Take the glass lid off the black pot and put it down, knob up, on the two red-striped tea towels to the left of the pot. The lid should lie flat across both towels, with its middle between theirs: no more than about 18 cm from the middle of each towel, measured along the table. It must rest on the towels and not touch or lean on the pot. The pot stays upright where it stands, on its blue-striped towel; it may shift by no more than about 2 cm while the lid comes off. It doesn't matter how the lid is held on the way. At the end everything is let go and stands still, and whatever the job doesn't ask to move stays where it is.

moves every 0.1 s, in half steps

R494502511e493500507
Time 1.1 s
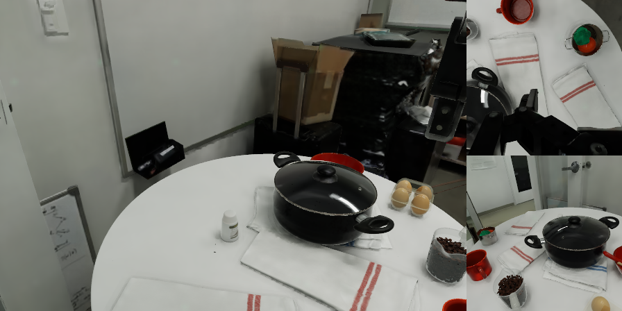C527 R553532325502600501434502425084e657423287

R479510539498500502500e471504523
R458526586495500503500e440510552
R435546647495498505500e405524587
R425574706495498505500e375542622
R427606753495498505500e357566653
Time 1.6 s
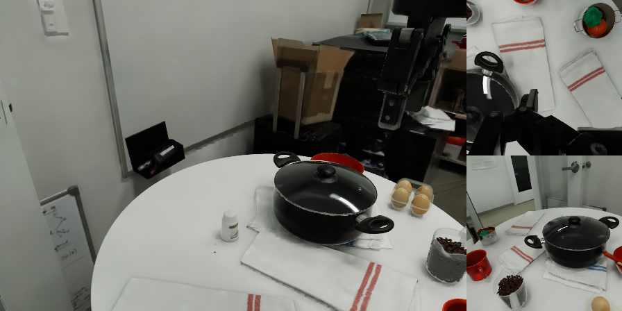C527 R549538344499600498433498426084e649425296

R441590695e387558624
R456610712e392578639
R476628729e403598645
R480594679504496503500e429580611
R505616702506496501500e436598621
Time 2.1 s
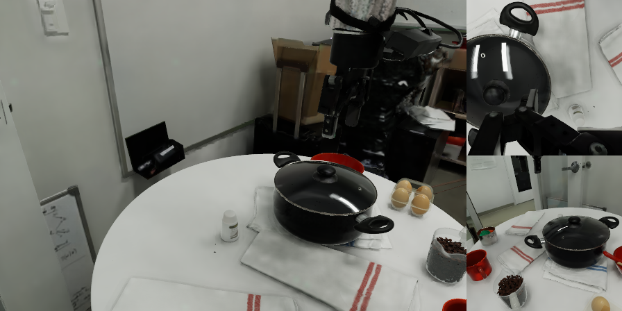C527 R547559382499600496432496426084e632438320

R525630705506496499500e446610622
R542638709508494499500e456618622
R548632689506494499500e466616610
R534600640506494499500e477592581
R507556585506494499500e483560548
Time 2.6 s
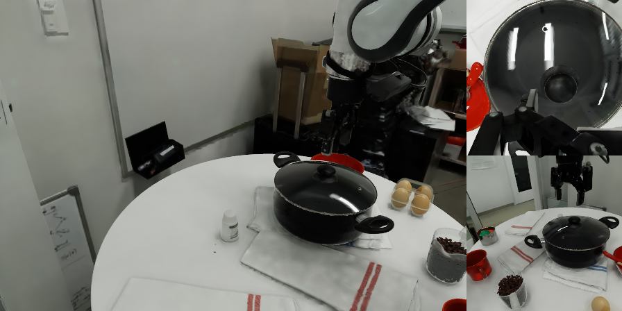C527 R558581411500600497433498426084e626454337

R486518544506494501500
R477494524506496501500
R481488517506496501500
R487490514
R492494513
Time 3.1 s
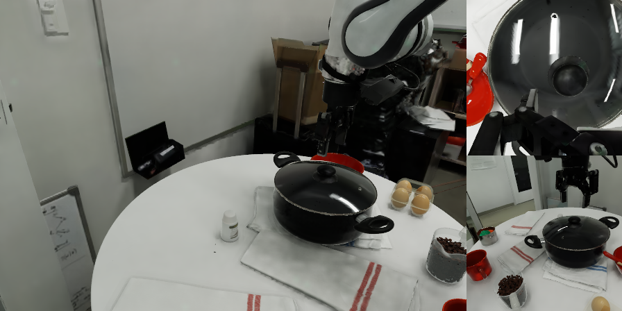C527 R557583416500600499434500425084e625458340

R494496509
R497500508
R499502504
hold
hold
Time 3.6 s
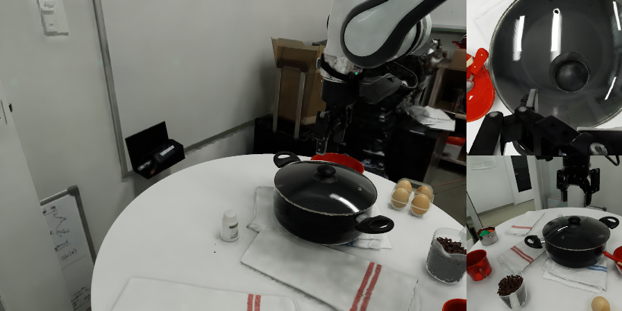C527 R556583417500600500434500425084e625458340

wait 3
R502520500
R502540500
R504560501
R504572503
R502566502
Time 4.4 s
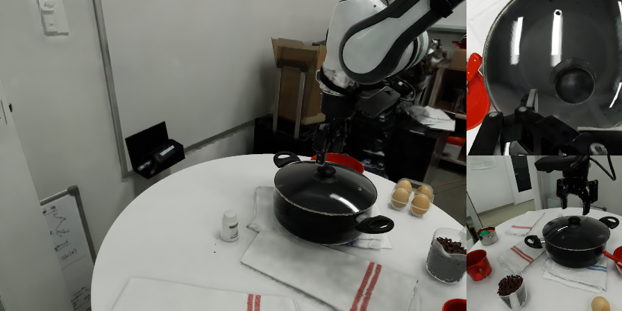C527 R557591416501600500434500425084e624461342

R499554504
R497536506
R497522506
R497510506
R499502506
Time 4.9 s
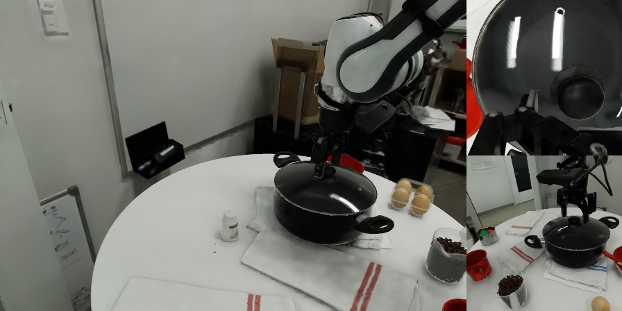C527 R557598416501600500434500425084e622466344

R499500504
hold
R500500502500500500460
R500500502500500500460
R500500502500500500460
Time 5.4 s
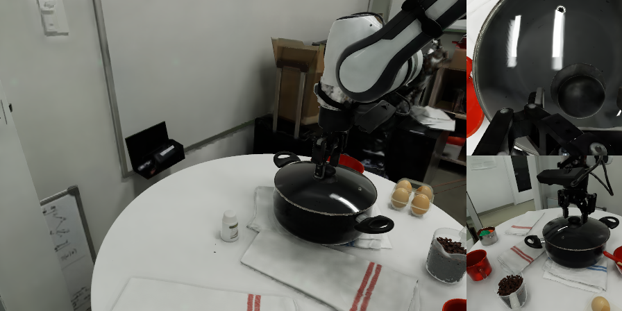C527 R557597417500600500434500425067e622466344

R500500502500500500460
R500500500500500500460
R500500500500500500460
R500500500500500500460
R502500500500500500460
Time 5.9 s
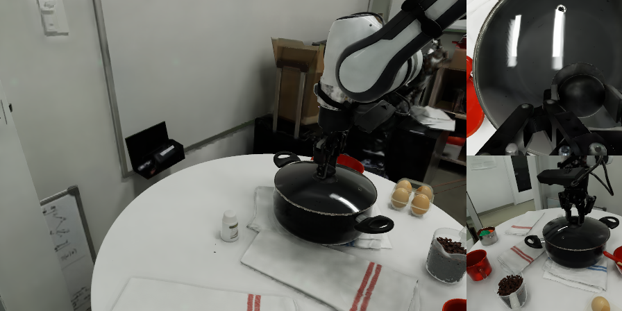C527 R557597417500600500434500425046e622466344

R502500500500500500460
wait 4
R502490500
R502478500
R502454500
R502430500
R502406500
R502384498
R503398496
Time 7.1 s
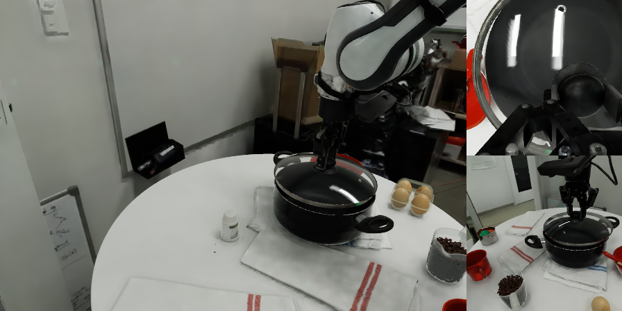C527 R556590419500600501434501425046e623463343

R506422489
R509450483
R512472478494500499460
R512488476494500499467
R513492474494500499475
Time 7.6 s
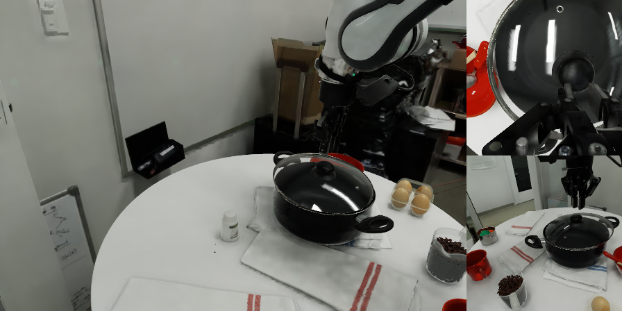C527 R556584419500600502434501425014e624459341

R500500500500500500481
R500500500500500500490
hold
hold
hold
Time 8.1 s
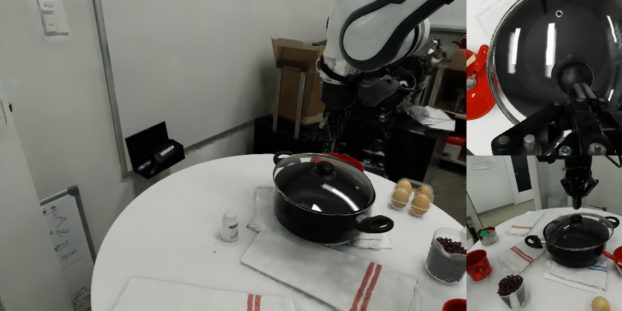C527 R556584419500600501434501425000e625459341

R498504502504500503540
R498506500506500503540
R498508500509500504540
R498508498511500506540
R500506498513500506540
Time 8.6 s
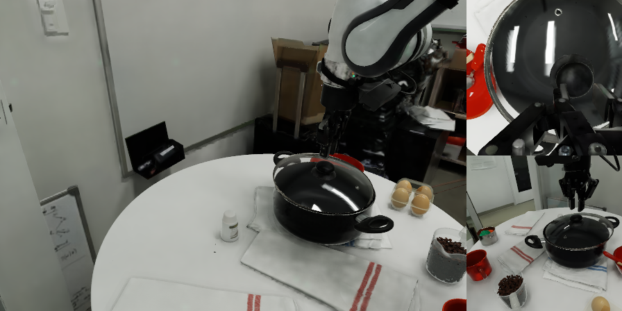C527 R556586418498600504435502424032e625459340

R503504496515500505540
R505500497515502505540
R505500497515502505539
R502512498511502504531
R502524502508502501523
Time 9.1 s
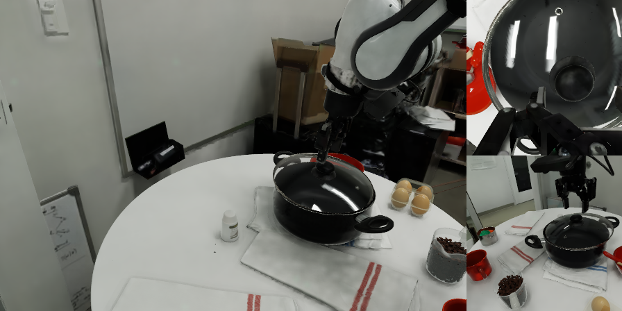C527 R556588417496599509435504424073e624457339

R499536506506504501515
R496546511506504501506
R491548515506502501500
R491548517506502501500
R489538518506502501500
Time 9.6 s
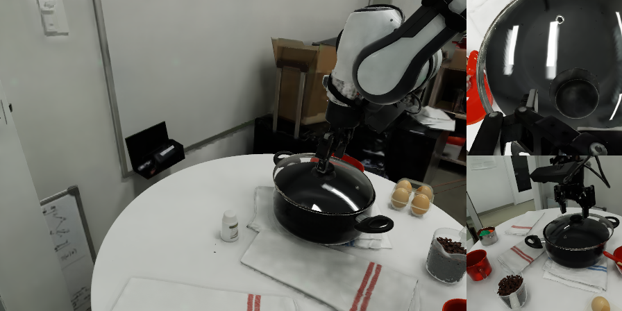C527 R558594416496600509435504424084e624459340

R486528520508502501500
R484520520508502501500
R482514519506502501500
R482512519506502501500
R484510520506504501500
R484510520506504501500
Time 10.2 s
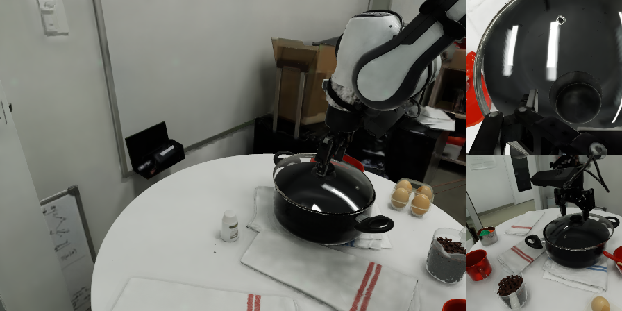C527 R558595417496599510435505424084e623461341

R484510520506502501500
R487510516504502501460
R490510512504502501460
R495506507502502500460
R499502504502500500460
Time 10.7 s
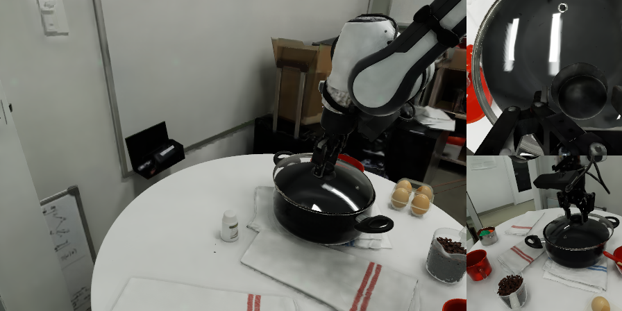C527 R556597419496599512434506425059e622463341

R500498500500500500460
R502496498500500500460
R505500497498500500460
R505502497498500500460
R505502497498500500460
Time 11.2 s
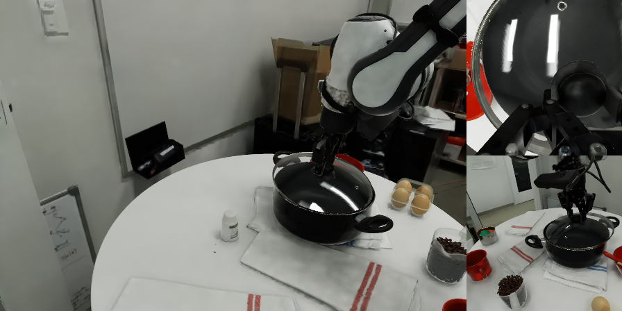C527 R555596419495599513434506425046e621463341

R505502497498500500460
R505502497
R505502497
R505502497
R505502497
R505492497
R505482497
R505460495492500497490
R505438495485500495490
R505416495479500492490
R500396498477498494490
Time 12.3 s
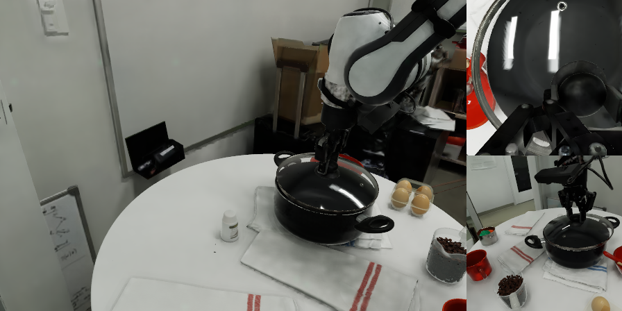C527 R558594419500600506433505426046e622462342

R490406500482498499490
R484424499489496502490
R482448497493496505490
R483462493495496505490
R483466493497496506490
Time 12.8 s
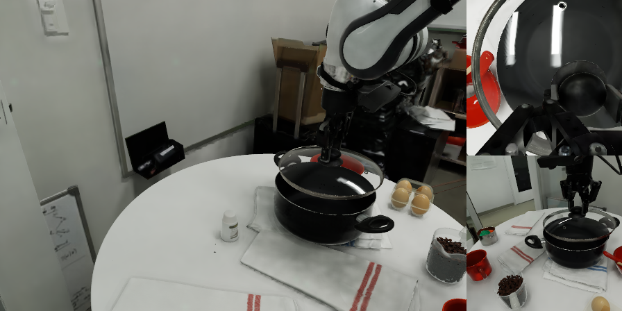C527 R558587419502600501433502426046e624461342

R483466495497496506490
R486466498
R492472499
R498480500
R502492498
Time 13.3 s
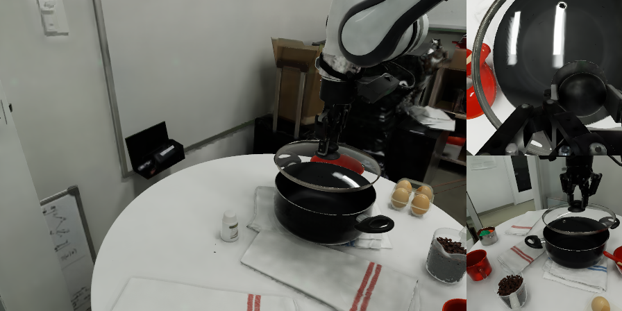C527 R556583419500600500434500424046e625459341

R502502498
R503508496
R503508496
R502508498
R500506498
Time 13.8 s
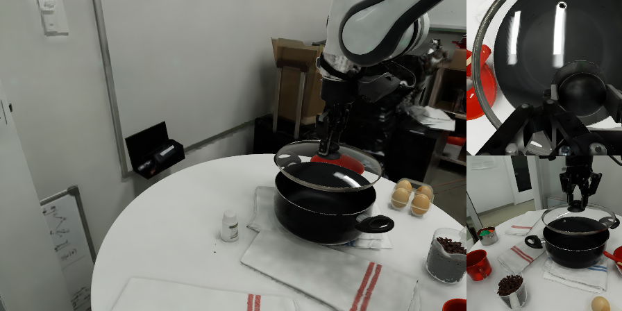C527 R556583418500600499435500424046e625459341

R500504500
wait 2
R497502504
R497502504
R483502483
R469502460
R454500437
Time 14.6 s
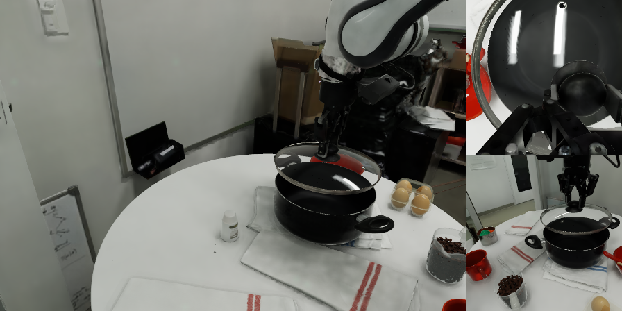C527 R554584416500600499435499424046e625459340

R447498422
R446494415
R448490414504504499490
R454488415504504499490
R456486417504506499490
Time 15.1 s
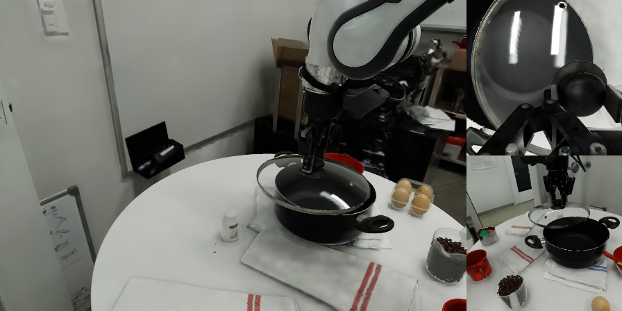C527 R542585400499600498436498423046e620457335

R476486443505504497490
R475488445505504497490
R472488442505504497490
R464490431504504499490
R473490446504504499490
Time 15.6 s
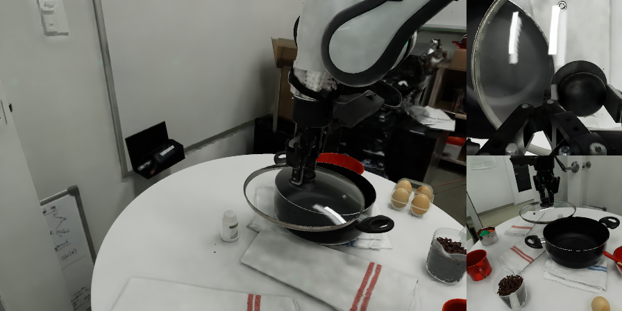C527 R535585388499600498435498424046e617456331

R470490442506504499490
R468488440507504497490
R462488430507504497490
R473488448507502497490
R471492446507502497490
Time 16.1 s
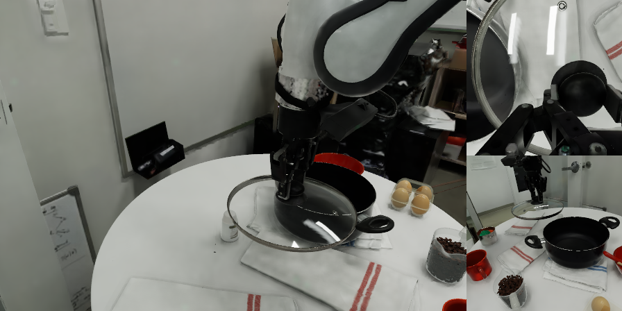C527 R527584375499600497435497424046e614455326

R469494444507502497490
R464498437507502497490
R461516432507502497490
R459534434506502499490
R462552440506502499490
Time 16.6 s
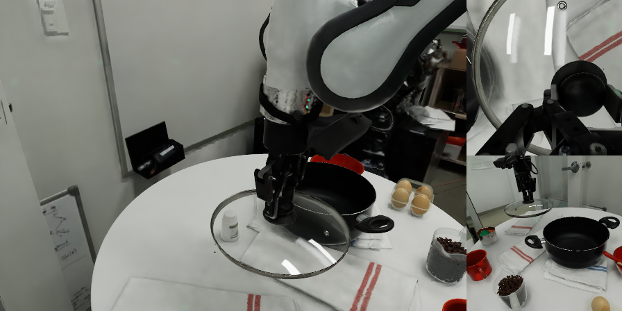C527 R520586362499600497435498424046e610456322

R470576460506502499490
R478592478507502497490
R481600491506504499490
R483604505506504499490
R483600513508502499490
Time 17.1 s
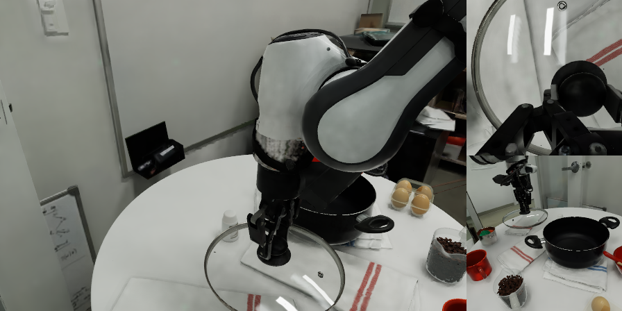C527 R518602355499600497435497424046e605464322

R483592517508502499490
R482576519508502499490
R483564517508502499490
R483552517509502497490
R483542515509500497490
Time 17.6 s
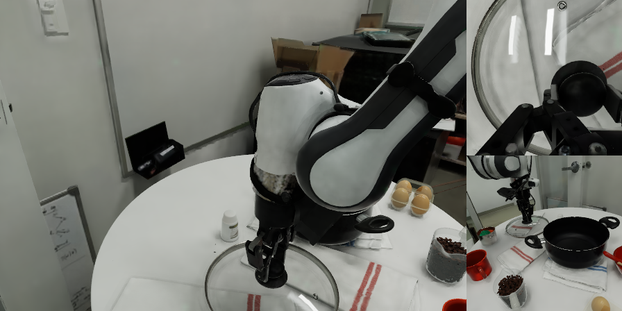C527 R518614355499600496434497425046e601473324

R485536516509500497490
R485532514508500499490
R487530514508502499490
R489528514508502499490
R490528512509500497490
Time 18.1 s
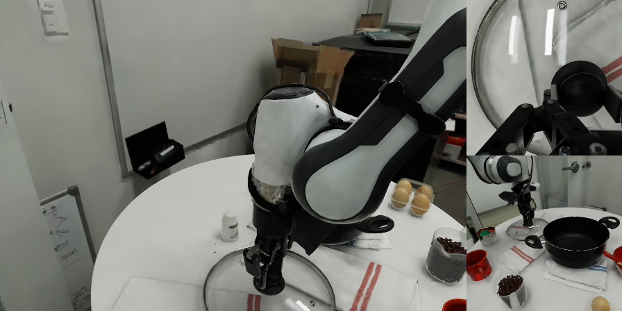C527 R517619356499600496434497425046e599476325

R490526512509500497490
R490520512509500497490
R490516512508500499490
R492512513508500499490
R494512513509502497490
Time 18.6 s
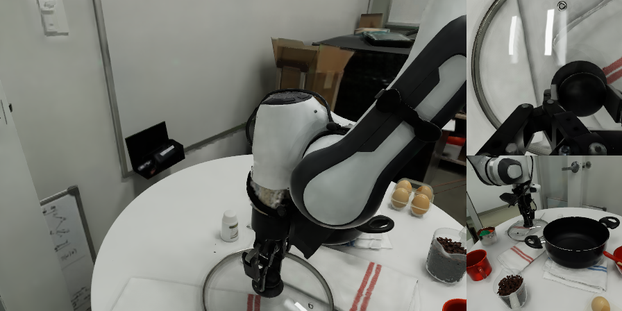C527 R517620356499600497434497425046e599478325

R494512511509500497490
R494512511509500497490
R494512509506500499490
R495508505
R497506504
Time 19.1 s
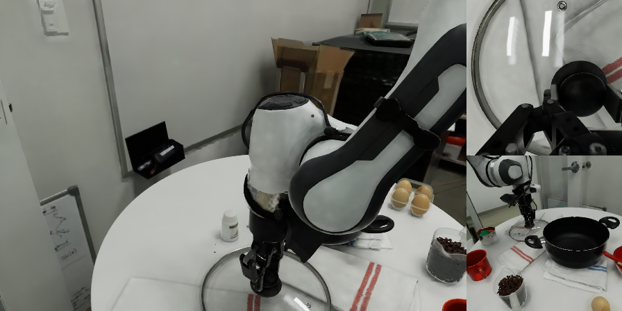C527 R516621357500600500434500425046e598479324

R500504502
R500504502
hold
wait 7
R502504500500500500514
R502502500500500500513
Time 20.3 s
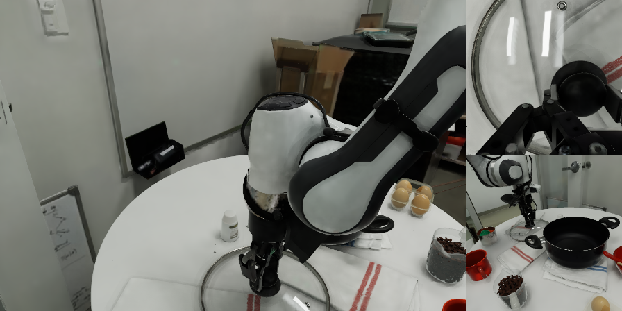C527 R515621357500600500434500425046e598479324

R502502500500500500513
R504502499500500498507
R505498497
R503494496
R502494498
R503494496
R503494496
R505496497
R505496497
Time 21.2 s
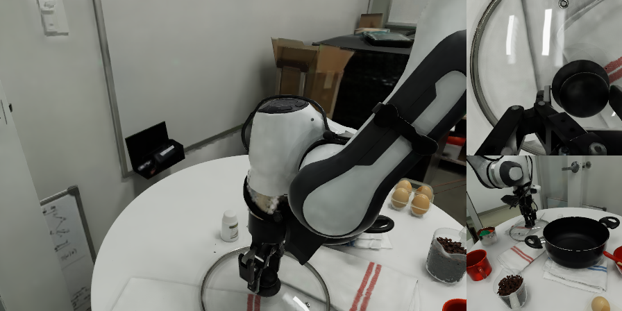C527 R515622358499600501434500425059e598480324

R505476497498500498525
R505456497498500498525
R503416496498500498522
R505384495498500500514
R510364490498500500505
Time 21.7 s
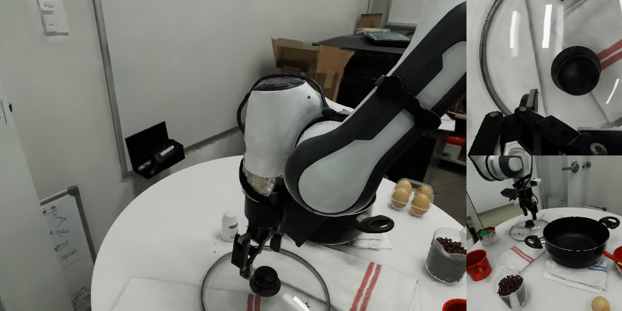C527 R513612359499600502434501424084e599475323

R517354485
R524394482
R525438482
R527478483494502499500
R524500482494502499500
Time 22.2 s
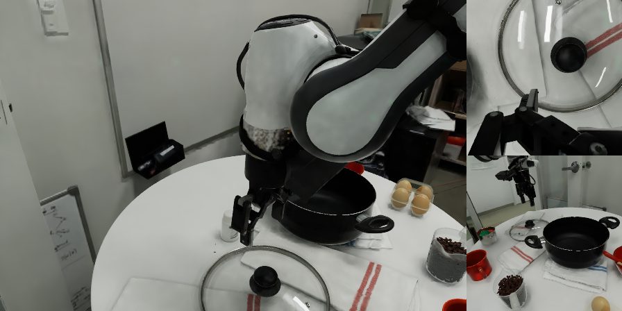C527 R514596359500600503435502424084e604463320

R519504485494502499500
R514502488494502501500
R510496490
R505494493
R501492496
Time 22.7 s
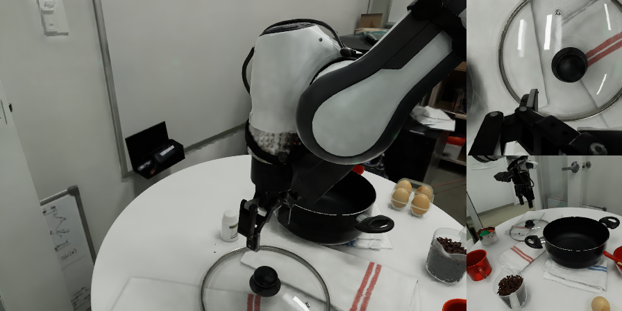C527 R516597358501600500434501425084e605463321

R498494498
R496498497
hold
R496504501
R497504504
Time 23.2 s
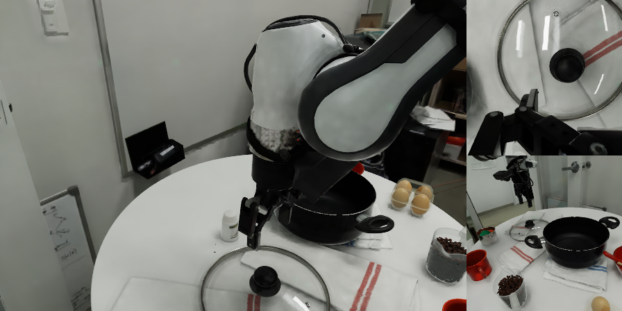C527 R516596357500600500434500425084e605462321

R497504504
R497504504
R497504504
R498504502
R498504502
R498504502
R498504502
R498504502
R498504502
R498504502
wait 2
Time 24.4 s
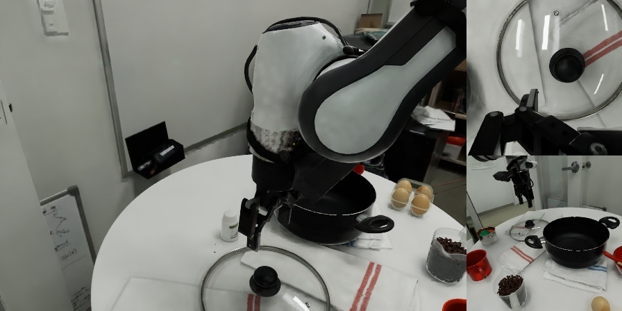C527 R516597357500600500434500425084e605462321

hold
hold
hold
hold
hold
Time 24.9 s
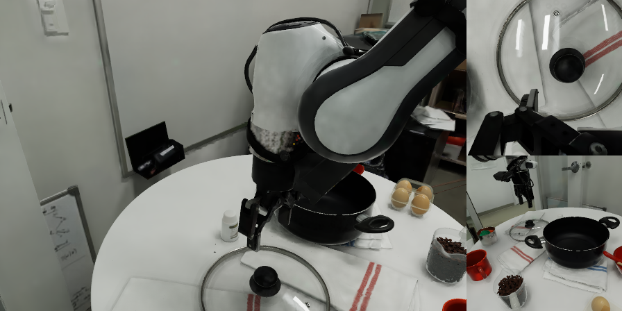C527 R516597357500600500434500425084e605462321

done
